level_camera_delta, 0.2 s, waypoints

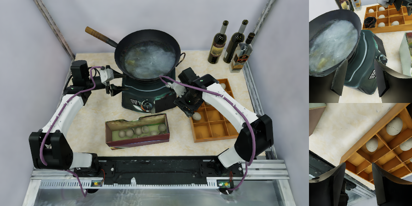R 144 814 402, -15 97 18, 65 -4 76, 53. L -165 704 498, 94 17 29, 24 27 -93, 57. Camera 959, -3 88 48, 100 4 0

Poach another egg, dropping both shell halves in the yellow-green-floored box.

R526523506497495502499 L522470532513509494501
